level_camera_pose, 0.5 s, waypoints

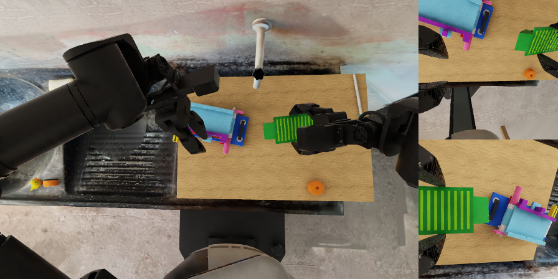R 168 719 115, -42 89 18, -10 -24 97, 75. L -72 646 68, 39 81 -44, -2 -47 -88, 36. Camera 890, -9 99 12, 100 9 0
R542680279458589518490476597075 L482662267539581456498453412036

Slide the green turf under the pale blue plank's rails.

R512678270447583481504525597034 L482662267538581456498454411036
